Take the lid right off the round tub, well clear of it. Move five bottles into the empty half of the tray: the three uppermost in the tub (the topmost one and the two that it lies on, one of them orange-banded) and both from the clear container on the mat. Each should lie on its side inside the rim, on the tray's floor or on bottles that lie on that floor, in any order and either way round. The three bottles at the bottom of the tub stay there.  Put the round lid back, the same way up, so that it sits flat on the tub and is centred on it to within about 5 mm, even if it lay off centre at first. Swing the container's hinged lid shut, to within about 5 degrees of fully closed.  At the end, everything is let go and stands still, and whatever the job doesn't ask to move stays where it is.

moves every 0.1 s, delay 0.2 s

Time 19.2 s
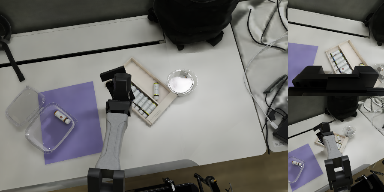C574 R479748326487579560594490534032

R473496494501493495500
R471497492501493495500
R470498490500493494500
R466499487499492494500
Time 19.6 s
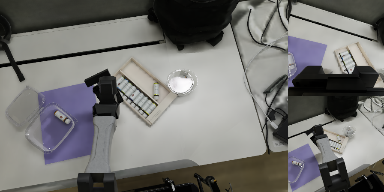C574 R467747322484581557589487543032

R473498492500493495500
R471499489499493495500
R471500486498492494500
R466501482497492494500
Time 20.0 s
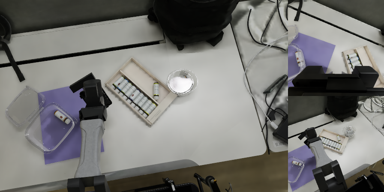C574 R456747318481582555584485552032

R474501486497493494500
R471501485497493495500
R471502485497493494500
R467501483497492493500
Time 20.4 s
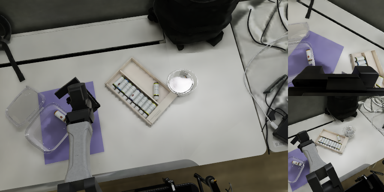C574 R445747313479584550578483560032

R475499487498494494500
R471498487498493495500
R470497488498493495500
R467496489499492494500
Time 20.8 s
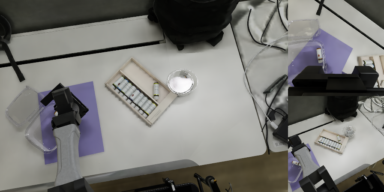C574 R435748307479587544571483568032

R473495494500493495500
R473498494500494495500
R479503494499495495500
R482505495498496495500
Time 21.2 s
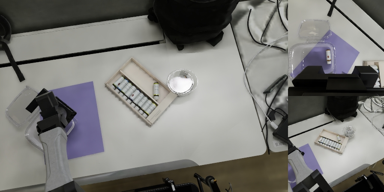C574 R425746302477588542564481575032

R485507496498497495500
R487510497498497496500
R490514498497498496500
R492516498497498496500
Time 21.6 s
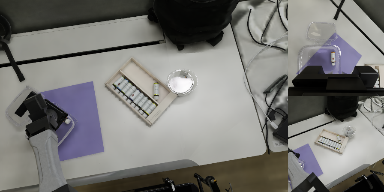C574 R419743300477588541560480577032

R493516499497498496500
R492515499498498496500
R491514500498498496500
R491513501498498496500
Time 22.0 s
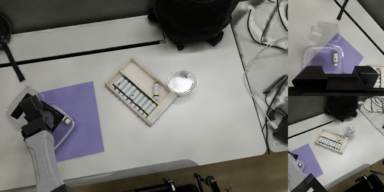C574 R417744299477589538558481579032

R494514502498499496500
R498514503499500497500
R500515503499501497500
R500515503499501497500
